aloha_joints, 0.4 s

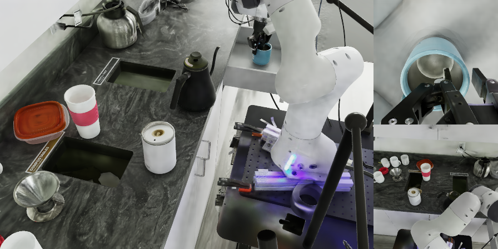R joints -46 54 -31 -93 37 136 -55, 206 -646 -93, 1 0 -100, 63 78 0, 34. Camera 121 816 830, 20 -68 -70, -96 -28 0
[-0.796, 0.936, -0.536, -1.621, 0.647, 2.379, -0.967, 0.39]

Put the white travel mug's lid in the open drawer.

[-0.763, 0.862, -0.570, -1.668, 0.619, 2.344, -0.957, 0.38]
